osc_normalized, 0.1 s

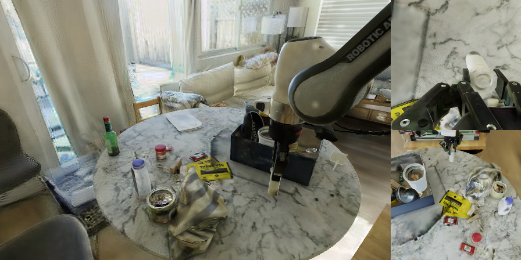R 361 56 140, 1 0 -100, -57 82 -1, 35. Camera 111 525 526, 71 -54 -46, -62 -79 -2

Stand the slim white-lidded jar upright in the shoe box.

[0.013, -0.075, 0.111, 0.007, -0.006, -0.030, 1.00]
